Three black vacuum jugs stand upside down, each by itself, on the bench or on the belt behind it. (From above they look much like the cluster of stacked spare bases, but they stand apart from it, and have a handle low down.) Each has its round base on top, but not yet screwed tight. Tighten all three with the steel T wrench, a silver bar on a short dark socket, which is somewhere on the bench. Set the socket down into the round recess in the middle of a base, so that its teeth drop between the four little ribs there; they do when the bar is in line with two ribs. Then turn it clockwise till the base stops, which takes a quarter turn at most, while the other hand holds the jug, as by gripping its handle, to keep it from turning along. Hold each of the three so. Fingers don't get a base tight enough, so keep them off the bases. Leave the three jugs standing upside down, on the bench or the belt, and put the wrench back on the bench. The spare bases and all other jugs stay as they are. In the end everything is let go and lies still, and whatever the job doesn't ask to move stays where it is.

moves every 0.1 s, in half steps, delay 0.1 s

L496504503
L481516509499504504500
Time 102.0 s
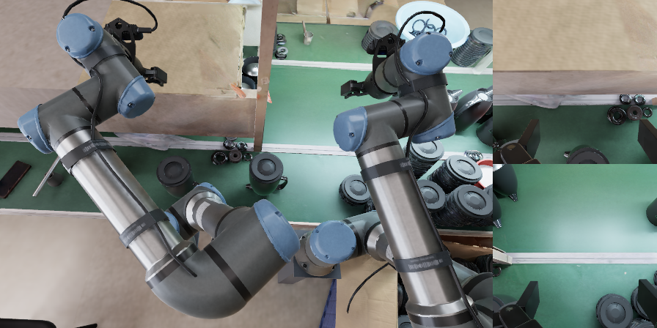C563 R581660392504589545600497497088 L427657400505588547600497495088

L462534518495510511500
L439554525493518519500
L423574529489522524500
L411590531488526526500
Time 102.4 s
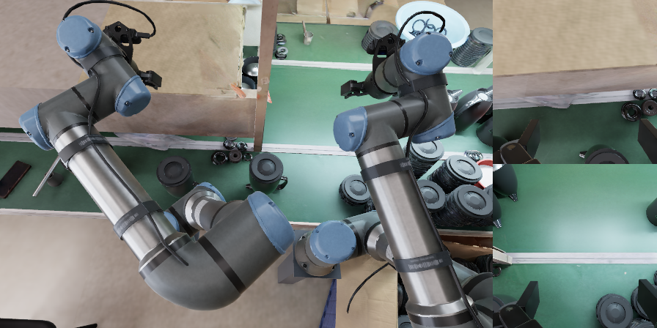C563 R581660392504589545600497497088 L420664403501589545599505488088

L401606530484530529500
L395620527481536533500
L392634522477540534500
L393642515475542534500
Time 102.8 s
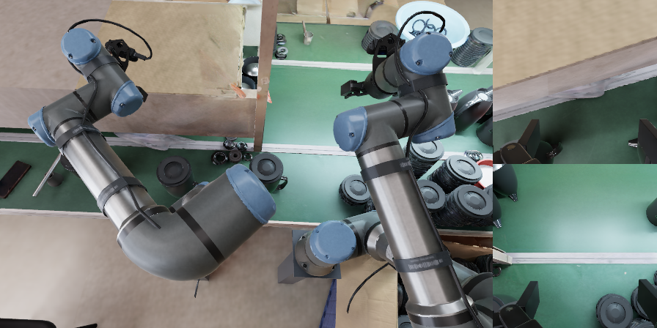C563 R581660392504589545600497497088 L402683409492593536592521467088

L398648505473544534500
L404652494470544533500
L412652480468546531500
L421648471466546529500
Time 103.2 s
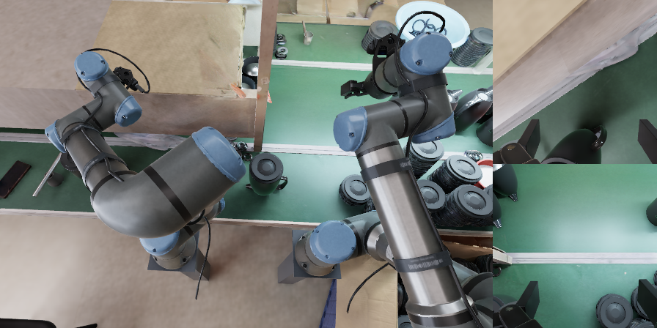C563 R581660392504589545600497497088 L383710409480595523573531439088

L434642461464546527500
L445632455463544523500
L456620448463542522500
L464608445464540517500
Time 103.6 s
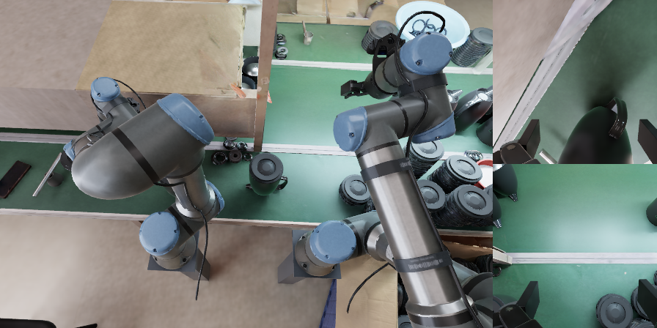C563 R581660392504589545600497497088 L371735402468594509547524415088

L474594443466536515500
L480580446469532512500
L487564451473526510500
L492550459479522507500
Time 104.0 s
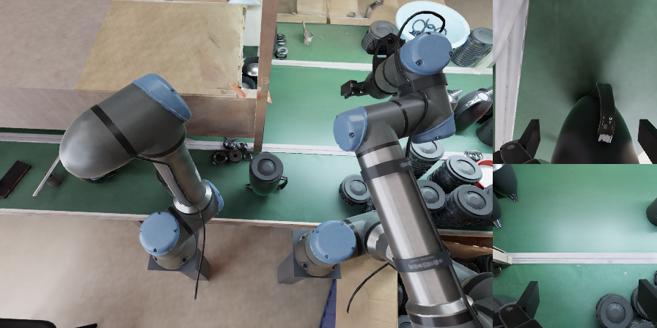C563 R581660392504589545600497497088 L367752393460592498525509404088

L495534468484516504500
L499522480490510503500
L499510490494504501500
L499504496
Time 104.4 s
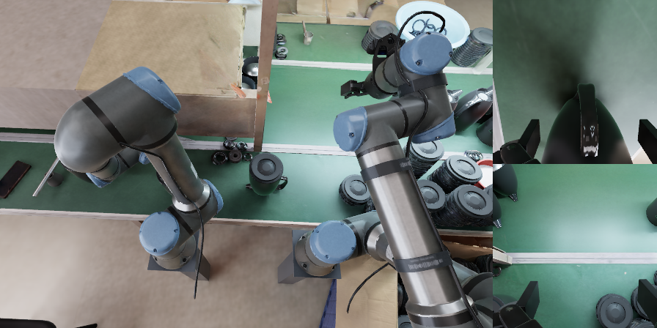C563 R581660392504589545600497497088 L366757387457590493516500401088

hold
hold
hold
L494508501500500500460
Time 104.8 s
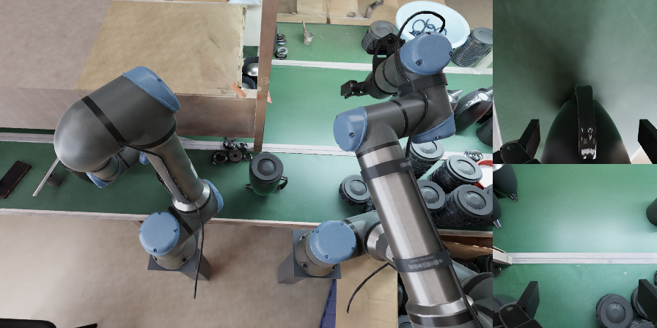C563 R581660392504589545600497497088 L366758387457590493515499401088

L490516499500500500460
L490524499500500500460
L492522497500500500476
L493520497500500500491
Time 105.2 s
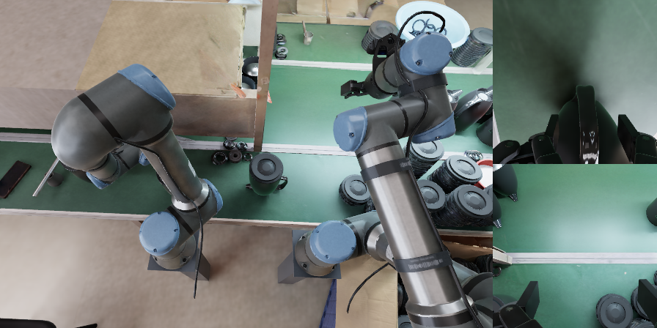C563 R581660392504589545600497497088 L364760387457590493515500401051

L495516497
L496514499
L496514499
L494514499
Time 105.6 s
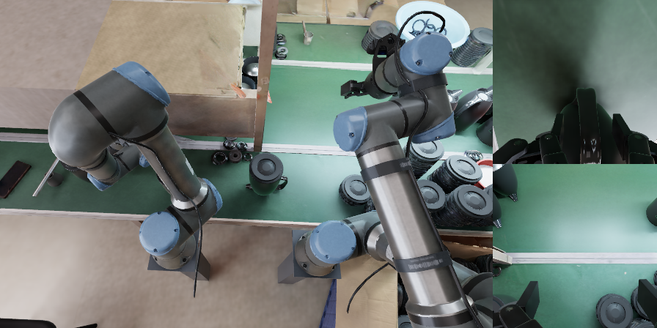C563 R581660392504589545600497497088 L363763387457590493515500401047

L496514499
L496512499
L496512499
L496510499
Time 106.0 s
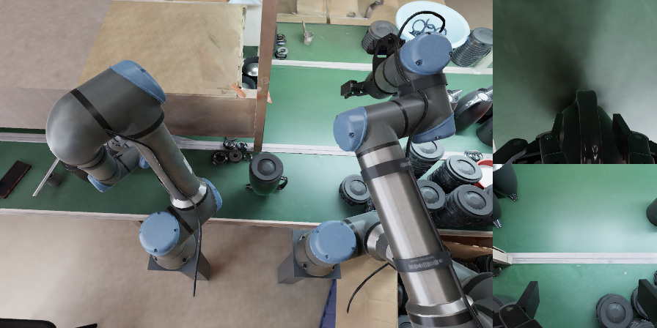C563 R581660392504589545600497497088 L362765387457590493515500401047

L498510498
L498508500
L498508500
L498506498
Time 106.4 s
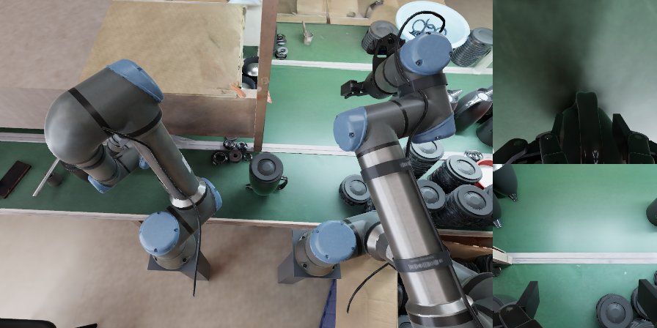C563 R581660392504589545600497497088 L362767386457590493515500401047

L496506499
L498506498
L500506500
L500504500500502500460
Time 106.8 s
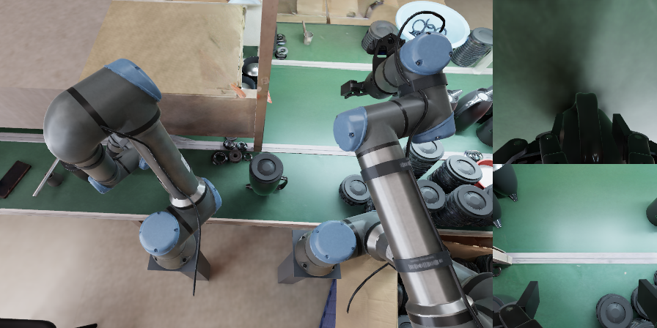C563 R581660392504589545600497497088 L361768386457590493515500401047

L500502500500502500460
L500502500500500500460
L502502498500500500470
L502502498500500500480
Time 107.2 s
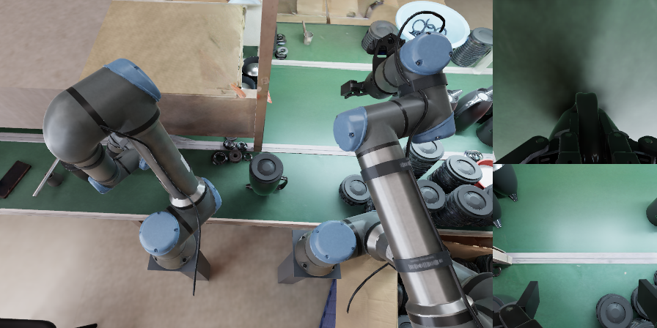C563 R581660392504589545600497497088 L361768387456590493515500401020

L502502498500500500480
L500502500500500498480
hold
hold
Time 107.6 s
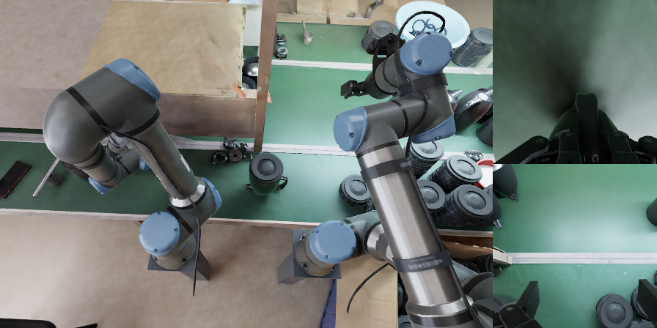C563 R581660392504589545600497497088 L361768386457590493515500401021

hold
hold
L500492500
L500484500
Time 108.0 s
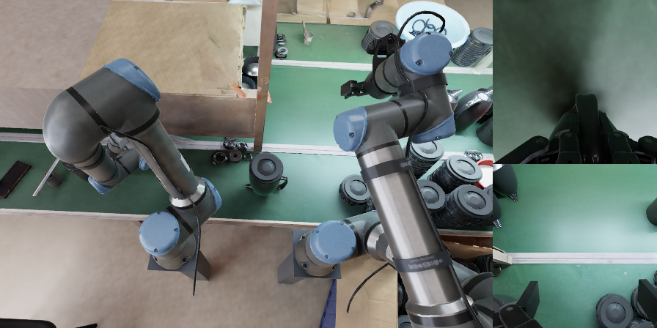C563 R581660392504589545600497497088 L361768386457590493515500401021

L498484500
L496490503
L496496503
L496496503
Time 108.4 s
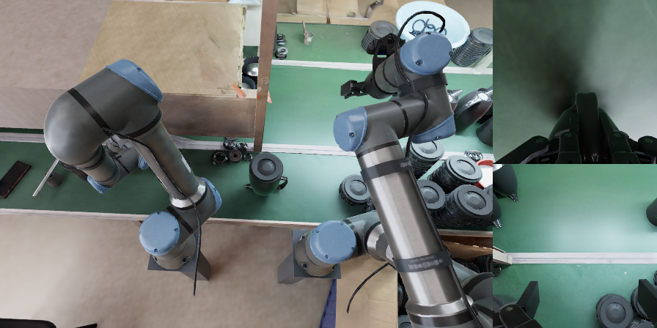C563 R581660392504589545600497497088 L361767386458590493515499401021

L496496503
L496496503
L496496503
hold
hold
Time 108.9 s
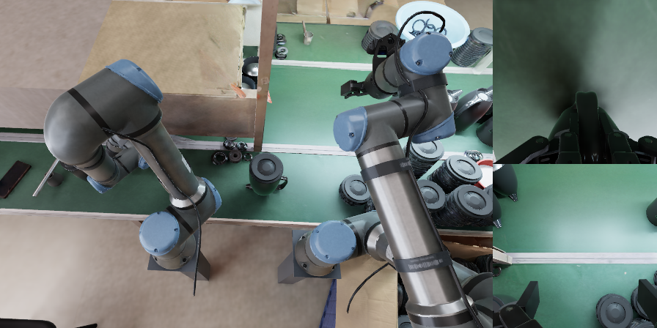C563 R581660392504589545600497497088 L361766386457590493515500401021

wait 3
L510500503
L523500507
L534500509
L536502509
L536504509
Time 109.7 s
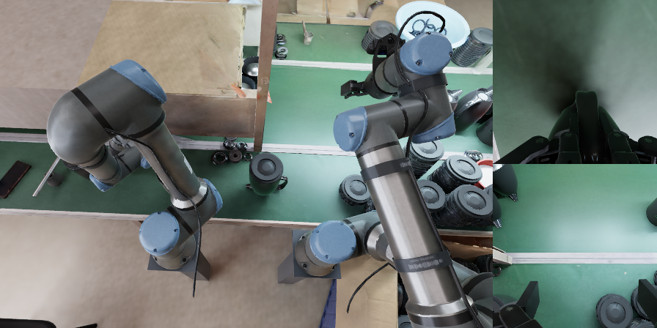C563 R581660392504589545600497497088 L364766388457590494515500401021

L536504509
L535504507
L535502507
L535502507
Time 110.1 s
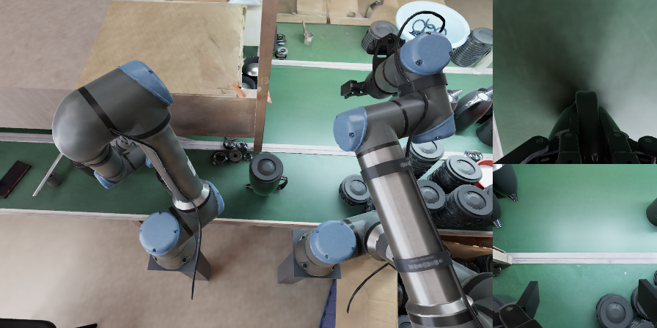C563 R581660392504589545600497497088 L370766390457590494515500401021

L535502507
L535502507
L535504507
L536504509
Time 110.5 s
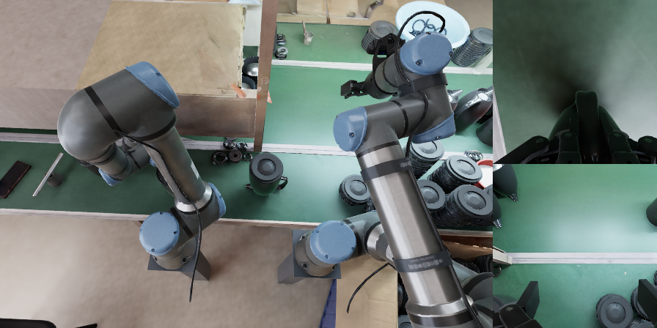C563 R581660392504589545600497497088 L376766392457590494515500401021

L533504507
L535502507
L533500507
L534502509
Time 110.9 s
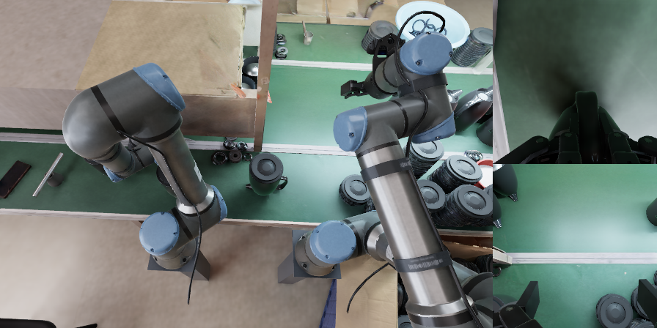C563 R581660392504589545600497497088 L382766393457590494515500401021

L534502509
L534502509
L534502509
L532502510
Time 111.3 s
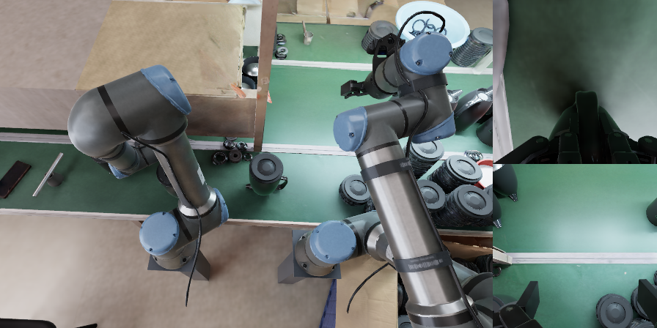C563 R581660392504589545600497497088 L387766395457590494515500401021

L534502509
L534502509
L534500509
L532500510
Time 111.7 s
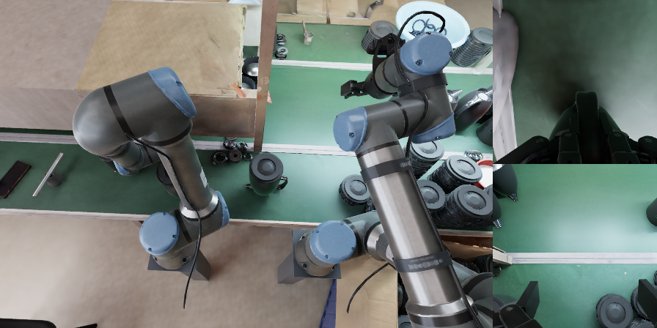C563 R581660392504589545600497497088 L393766397457590494515500401021

L532500510
L529502508
L527502508
L525502506
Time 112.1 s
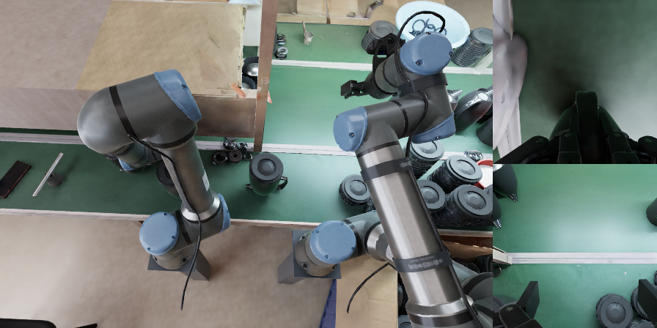C563 R581660392504589545600497497088 L398766399457590494515500401021

L523502507
L521502503
L519502503
L519502503
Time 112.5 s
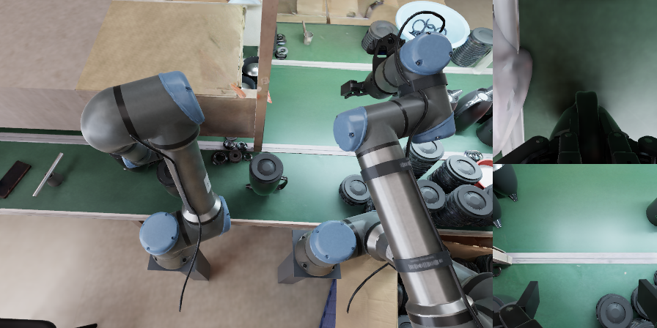C563 R581660392504589545600497497088 L402766400457590494515500401020

L517502504
L515502504
L512502502
L512502502
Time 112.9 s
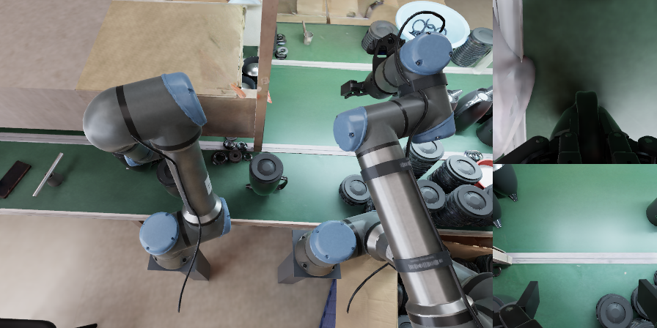C563 R581660392504589545600497497088 L405766401457590494515500401020

L512502500
L508502501
L508504501
L506504501
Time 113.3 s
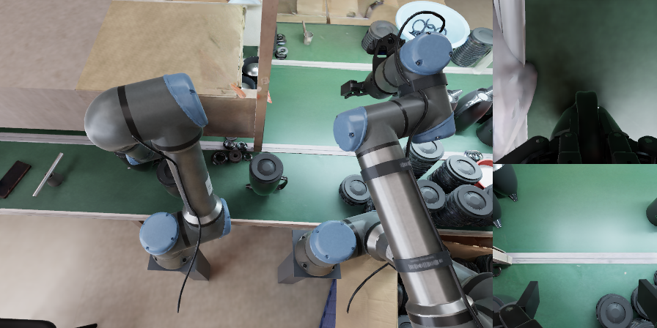C563 R581660392504589545600497497088 L406766401457590494515500401020

L508506501
L508506499
L508506499
L508506499
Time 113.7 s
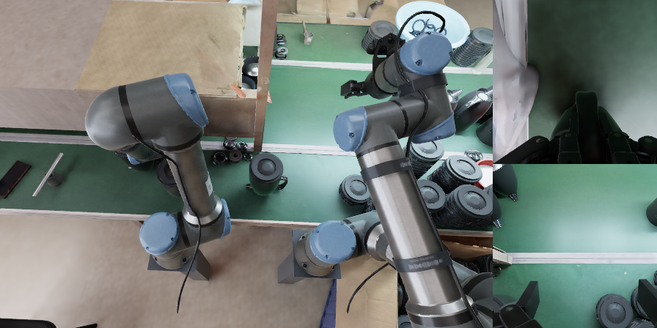C563 R581660392504589545600497497088 L407766402457590494515500401020

L508506499
L508506499
L508506499
L508506499
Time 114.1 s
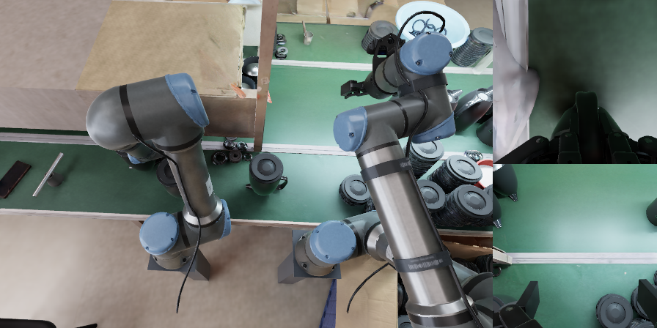C563 R581660392504589545600497497088 L408767402457590494515500401020

L508508499
L508508499
L506506499
L506504499
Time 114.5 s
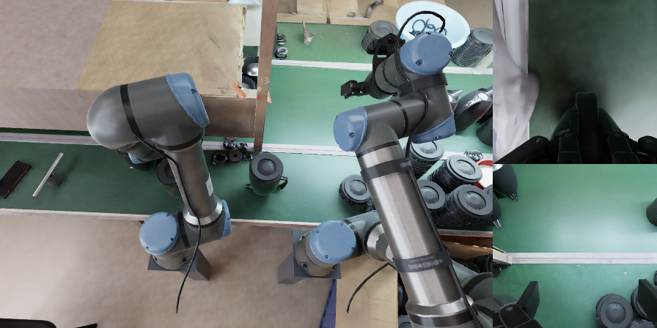C563 R581660392504589545600497497088 L409767402457590494515500401020

L504504497
L504504497
L502504498
L502504498
L502504498
L502504498
L502502498
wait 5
L502502498500500500533
L504500497500500500533
L504488499500500500533
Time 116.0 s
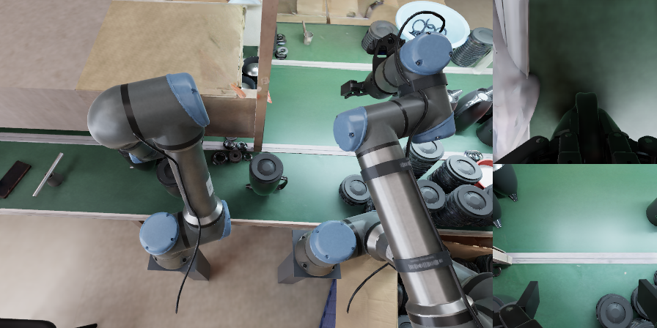C563 R581660392504589545600497497088 L409768402457590494515500401025

L506476499498500500523
L505466503500500500511
L505466505
L505466505
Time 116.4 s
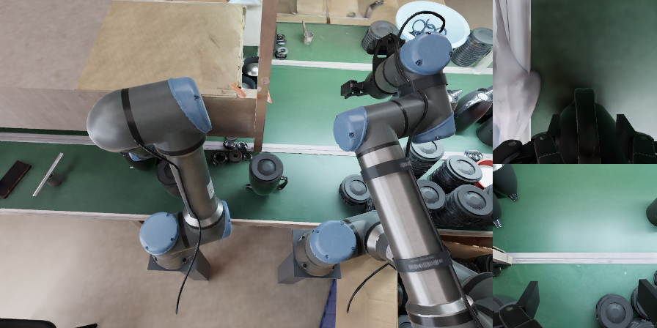C563 R581660392504589545600497497088 L410764402457590493515499401053

L507466505
L505466505
L503476504
L502476502
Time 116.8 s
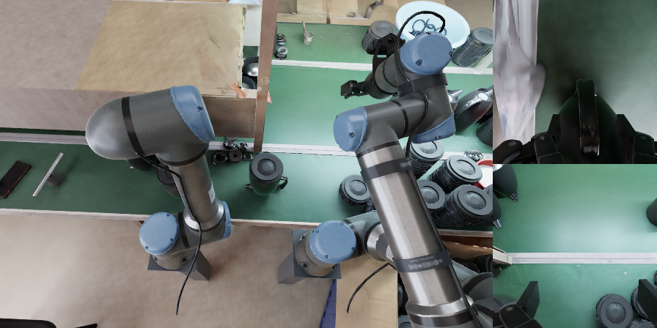C563 R581660392504589545600497497088 L411758403457590493515500401053

L504474501
L505464503
L505466503
L504464501500498500500
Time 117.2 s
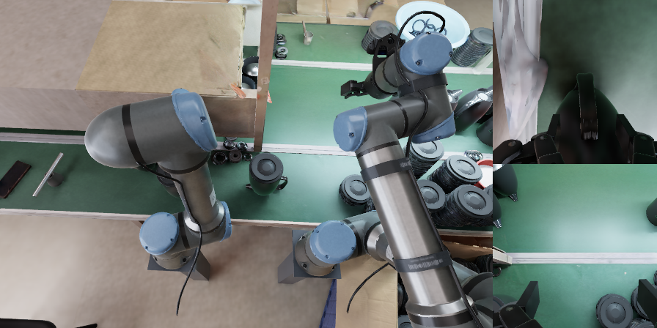C563 R581660392504589545600497497088 L412753403457590493515500401053

L504466501
L502464502
L502478502
L502476500
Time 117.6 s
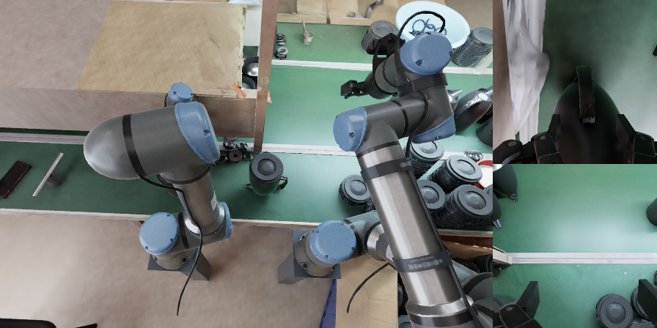C563 R581660392504589545600497497088 L412747403457590493515499401053

L501476496502498500500
L499466494502496500500
L499466494
L499466494502496500500
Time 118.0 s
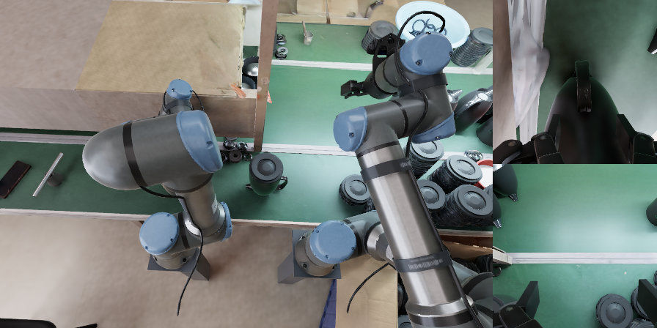C563 R581660392504589545600497497088 L413743403457590493517500401053

L501466494
L501466492502496500500
L499478496
L497480492502496500500
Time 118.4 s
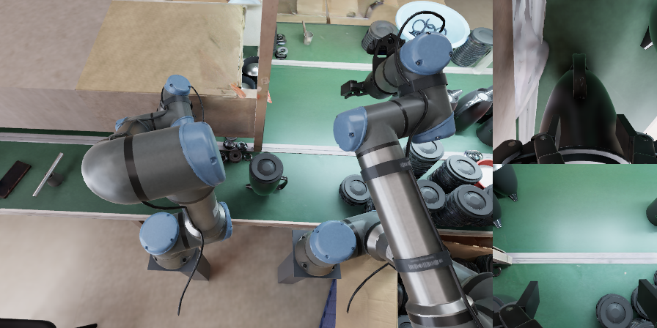C563 R581660392504589545600497497088 L413737401458590493518501402053

L496478488
L495470482502494498500
L495472482
L496472484502494498500
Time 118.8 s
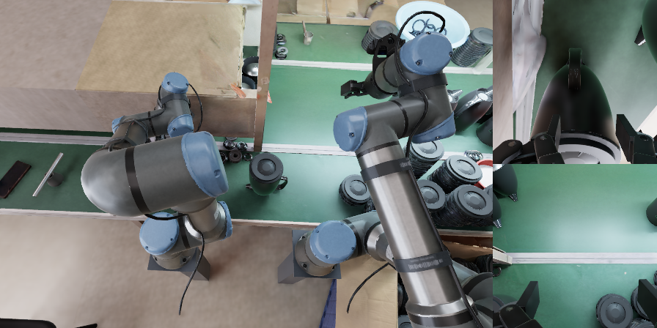C563 R581660392504589545600497497088 L412733399459591492521501402053

L496470484
L496472486502496500500
L493476483502496500500
L491480479502494498500
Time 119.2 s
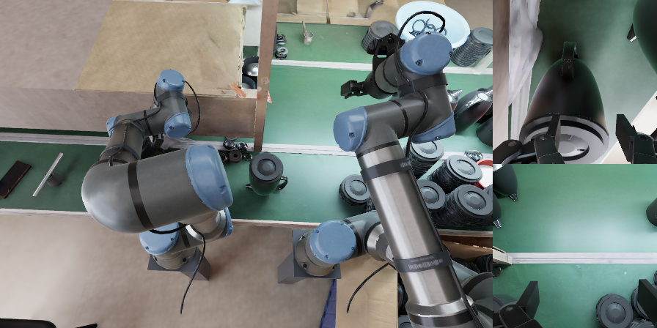C563 R581660392504589545600497497088 L411728396459591492523502403053

L490482473502494498500
L490484471
L492482473502496500500
L490482473502494498500
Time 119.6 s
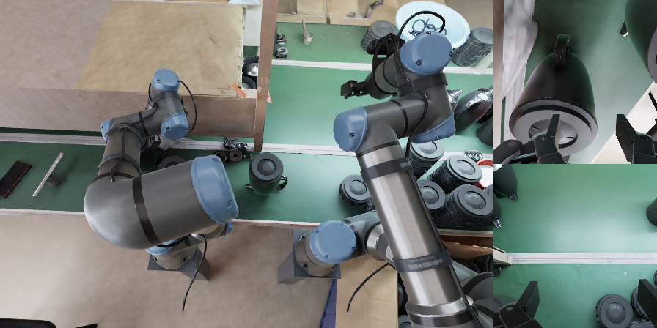C563 R581660392504589545600497497088 L410724392460591492526503404053

L492482473502494498500
L492486475
L493488479500496500500
L493492481
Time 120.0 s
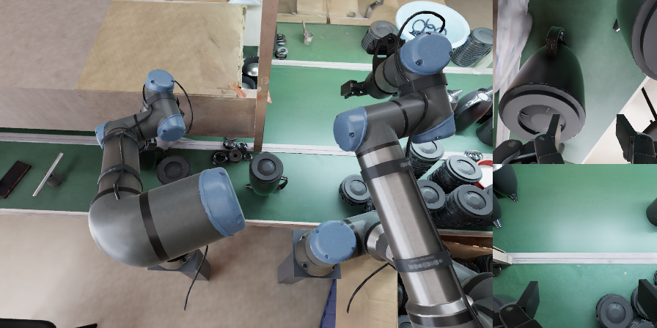C563 R581660392504589545600497497088 L408721387462592491529503404053

L493492483
L496492484500498500500
L496494486
L496496486502496498500
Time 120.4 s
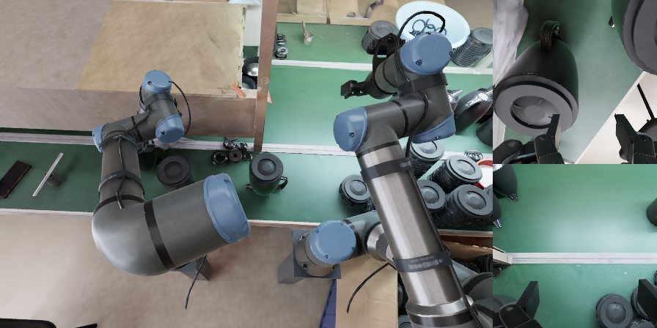C563 R581660392504589545600497497088 L407720385462592491531503405053

L496496488
L496496488
L497496490
L497496490
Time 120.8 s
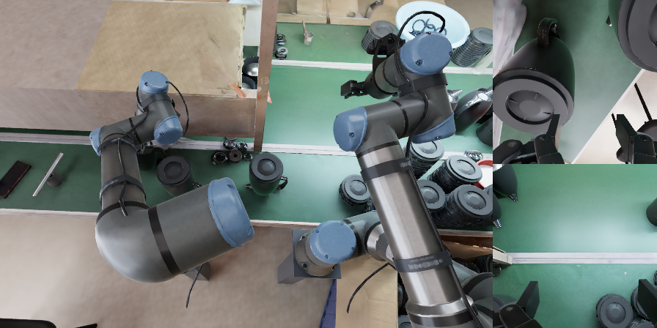C563 R581660392504589545600497497088 L406719383463592491532504405053

L499498492
L499498492
L499498492500498500500
L499498494
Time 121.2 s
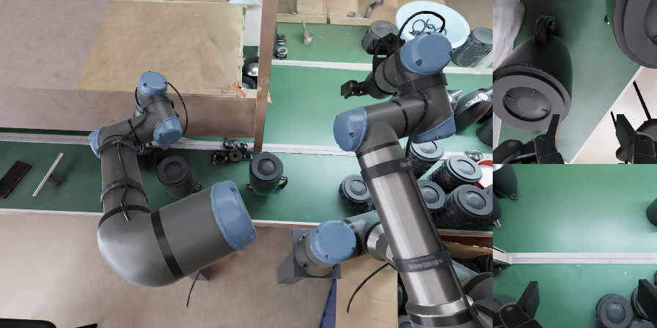C563 R581660392504589545600497497088 L406718381463592491533504406053

L499498494
L497498494
L497498494
L499500494
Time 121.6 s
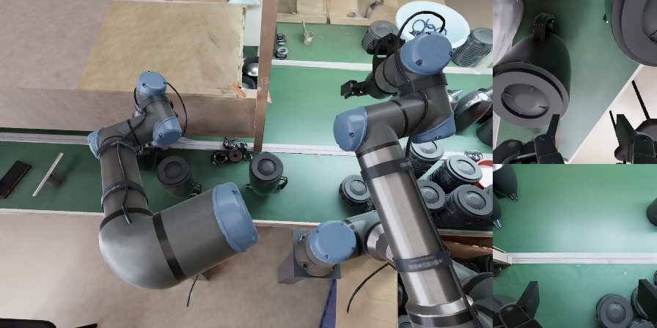C563 R581660392504589545600497497088 L406717381463592491533504406053

L499500494500498500500
L499498492
L499498494
L499498494
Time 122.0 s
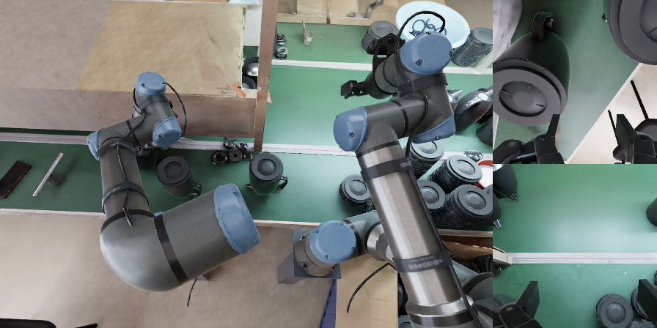C563 R581660392504589545600497497088 L405717380463592490534504406053

L499500494
L499500496
hold
hold
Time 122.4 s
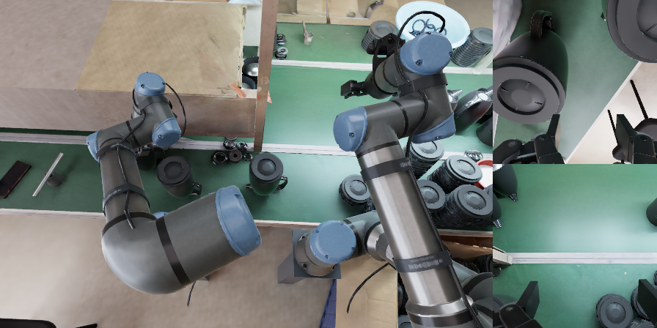C563 R581660392504589545600497497088 L405716379463592490534504406053

hold
L493502505500496498500
L469504521503488495500
L431506542505474491500
L389512560508462489500
L350524570510452484500
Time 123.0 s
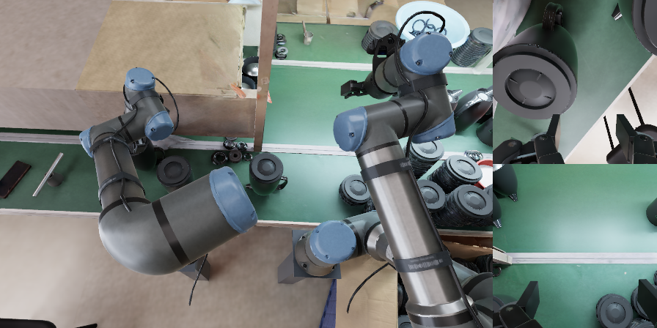C563 R581660392504589545600497497088 L398717384467594489544504410053

L312542569514444484500
L278562556516438482500
L252582533516434484500
L240600503518432483500
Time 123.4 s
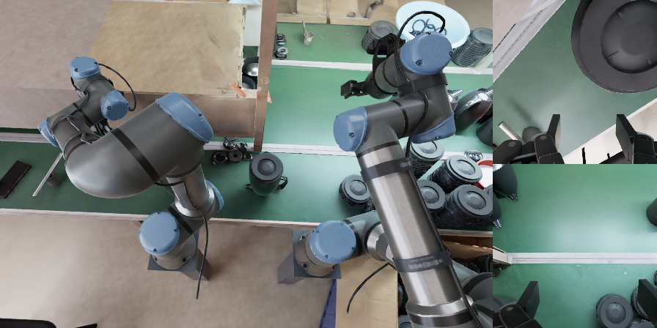C563 R581660392504589545600497497088 L363726395482598487573505432053

L239614473518434485500
L254624444518438485500
L281622426516444488500
L319612421515452490500
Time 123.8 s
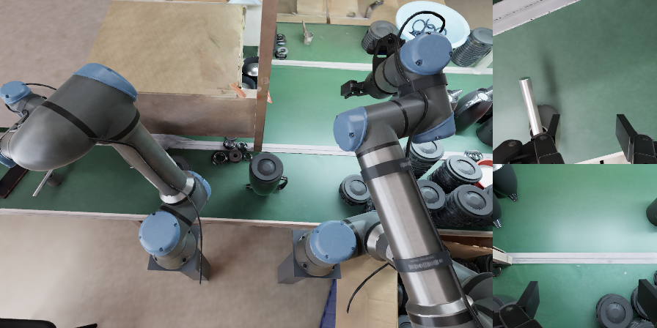C563 R581660392504589545600497497088 L317746390496600494594502467053

L365590430511462494500
L419558453506478497500
L465526479502490500500
L491506493
